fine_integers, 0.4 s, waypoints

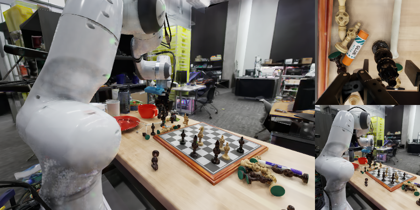R 561 321 83, 0 0 -100, 0 100 0, 55. Camera -32 -309 361, 63 73 -25, 75 -66 -1
56089,32079,8257,38,-31379,11,5547

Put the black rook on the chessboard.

55942,32038,8382,34,-31370,28,5549
